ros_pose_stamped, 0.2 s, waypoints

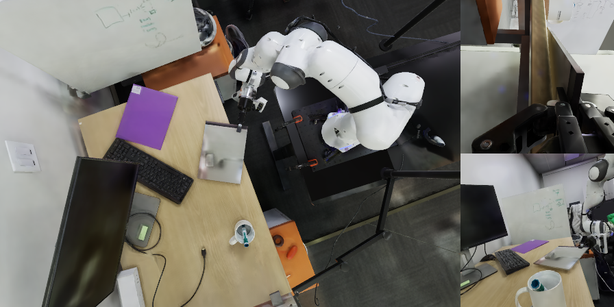R 408 -166 6, 52 85 5, -3 -4 100, 7. Camera 519 29 1126, -3 -8 -100, -95 31 0
pose: {position: {x: 0.4080, y: -0.1655, z: 0.0064}, orientation: {x: 0.184, y: 0.664, z: 0.698, w: 0.196}}
gripper: {position: 0.0073}

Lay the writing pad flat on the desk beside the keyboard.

pose: {position: {x: 0.4119, y: -0.1626, z: 0.0016}, orientation: {x: 0.192, y: 0.670, z: 0.690, w: 0.196}}
gripper: {position: 0.0048}
